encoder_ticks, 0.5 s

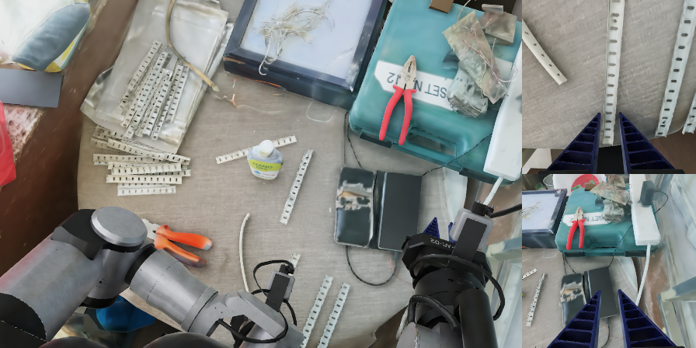R joints -5 -4 -4 -141 -9 89 -92, 409 -226 226, 77 7 -64, 9 -100 0, 24. L joints -46 11 -83 -105 28 96 -15, 152 -37 16, 16 2 -99, 7 -100 0, 25. Camera 182 -12 1037, 23 10 -97, 40 -92 0
1989,2002,2000,443,1946,3057,998,24,1528,2174,1105,856,2366,3144,1873,25

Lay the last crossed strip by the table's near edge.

1989,2002,2000,443,1946,3057,998,25,1497,2188,1155,811,2409,3192,1886,26
